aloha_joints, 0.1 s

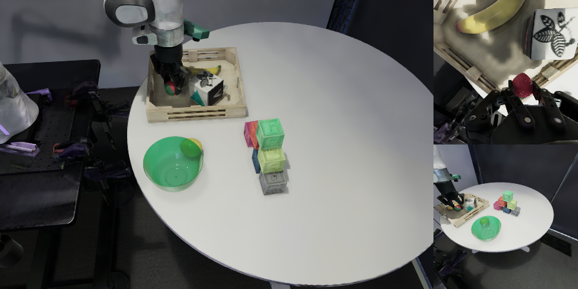R joints 27 18 -16 -144 9 159 141, 449 68 86, -1 -4 -100, 70 -71 2, 42. Camera 503 -663 783, 6 59 -80, 100 -10 1
[0.474, 0.307, -0.273, -2.512, 0.158, 2.782, 2.455, 0.47]

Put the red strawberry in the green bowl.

[0.514, 0.151, -0.389, -2.558, -0.031, 2.641, 2.519, 0.02]
